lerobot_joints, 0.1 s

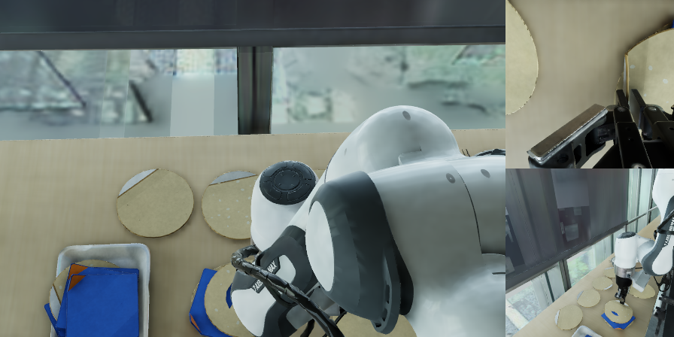R joints 5 46 7 -122 -25 169 34, 508 147 23, 0 1 -100, -1 100 1, 10. Camera -10 190 1211, 53 0 -85, -1 -100 0
{"j1.pos": 5.5, "j2.pos": 46.2, "j3.pos": 6.6, "j4.pos": -121.9, "j5.pos": -25.5, "j6.pos": 168.5, "j7.pos": 34.0, "grip.pos": 11}

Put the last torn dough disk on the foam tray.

{"j1.pos": 5.6, "j2.pos": 46.3, "j3.pos": 6.7, "j4.pos": -121.6, "j5.pos": -25.2, "j6.pos": 167.8, "j7.pos": 33.8, "grip.pos": 3}
